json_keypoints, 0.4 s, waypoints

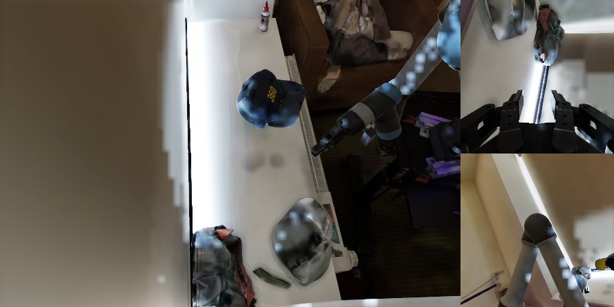R 555 131 140, 74 58 -33, 24 23 94, 36. Camera 800 591 975, 3 -45 -89, -100 -8 0
{"arm": {"points": [465.4, 60.5, 179.7, 547.8, 124.4, 114.1, 561.2, 137.0, 166.8]}}

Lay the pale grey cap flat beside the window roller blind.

{"arm": {"points": [464.2, 126.1, 107.3, 517.5, 207.4, 31.6, 530.4, 227.0, 82.5]}}
